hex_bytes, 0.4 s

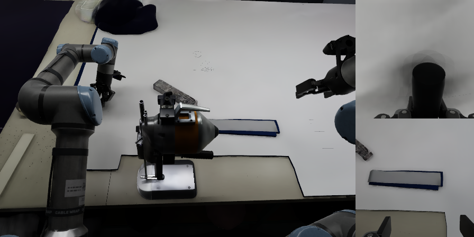R 430 477 516, -3 88 47, 100 1 6, 88. L -354 874 826, -23 86 -45, 89 -1 -46, 33. Camera 896, 4 76 65, 100 -5 0

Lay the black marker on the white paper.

8008008008008008000007FF8047FE800800800FFF
